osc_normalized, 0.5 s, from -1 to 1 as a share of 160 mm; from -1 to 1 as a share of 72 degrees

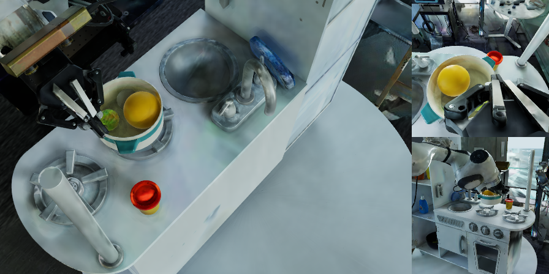R 688 -272 125, 77 1 -64, 1 -100 -1, 5. Camera 1051 -420 792, -30 34 -89, 75 67 0

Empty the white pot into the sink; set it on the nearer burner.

[0.108, 0.476, 0.073, -0.188, -0.061, 0.255, 0.99]
